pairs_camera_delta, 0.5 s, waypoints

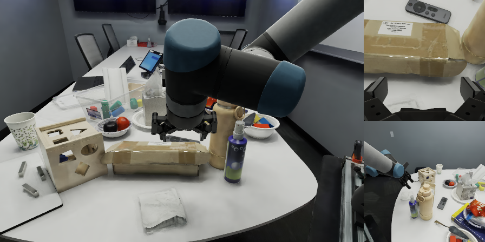R 3 40 538, -3 50 86, 100 -2 5, 85. Camera 437, 2 -90 -43

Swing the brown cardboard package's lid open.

position x=-49 y=+51 z=+16 rotation rx=+8.2 ry=+2.1 rz=+2.1
